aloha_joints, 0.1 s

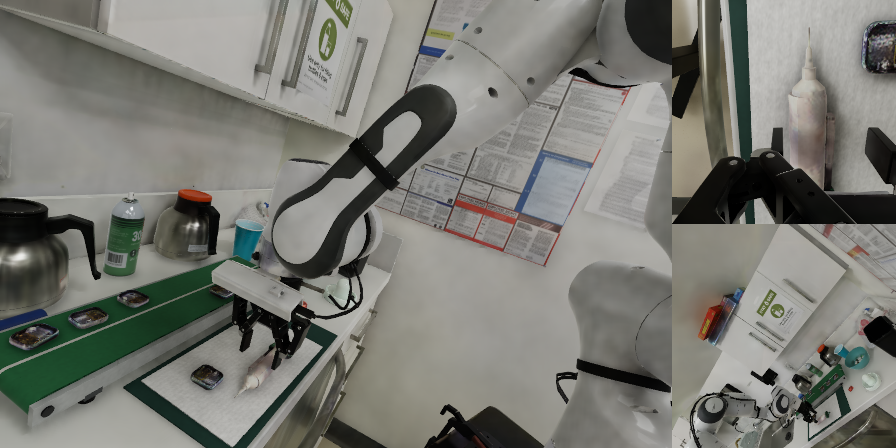R joints 54 16 -25 -140 13 153 80, 430 219 49, -2 -1 -100, 89 45 -2, 63. Camera 35 532 432, 69 -69 -23, -63 -72 29
[0.938, 0.284, -0.437, -2.436, 0.221, 2.665, 1.403, 0.72]

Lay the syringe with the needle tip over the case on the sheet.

[0.925, 0.218, -0.457, -2.506, 0.207, 2.697, 1.380, 0.71]
